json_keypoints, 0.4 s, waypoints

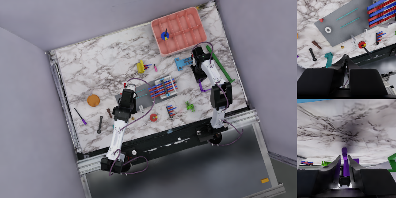R 325 -318 18, -21 1 -98, -1 -100 -1, 24. L 272 134 168, 21 -21 -96, -31 -94 14, 0. Camera 228 49 1462, 5 -1 -100, -29 -96 0
{"right": {"points": [349.9, -319.7, 135.1, 325.4, -296.3, 17.9, 324.8, -340.3, 17.6]}, "left": {"points": [247.7, 158.4, 282.6, 269.3, 124.4, 169.2, 275.5, 143.2, 166.5]}}

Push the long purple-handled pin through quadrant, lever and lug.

{"right": {"points": [349.8, -320.1, 148.5, 325.1, -308.6, 31.1, 324.8, -328.6, 31.0]}, "left": {"points": [247.9, 158.2, 283.0, 269.4, 124.2, 169.5, 275.6, 143.1, 166.8]}}
